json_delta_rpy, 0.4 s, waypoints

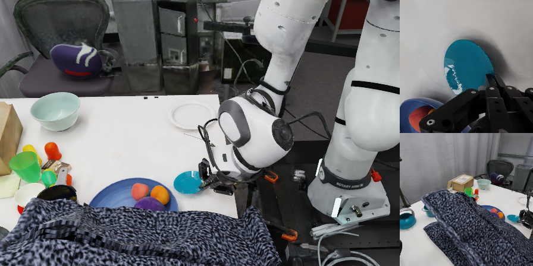R 369 -34 28, 47 -29 -83, -71 44 -55, 5. Camera 402 586 779, -2 -75 -66, -100 3 0

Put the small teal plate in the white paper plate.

{"arm": {"position": {"x": -4.7, "y": 0.9, "z": 45.7}, "rotation": {"roll": -0.8, "pitch": -1.3, "yaw": 0.5}, "grip": 0.00}}
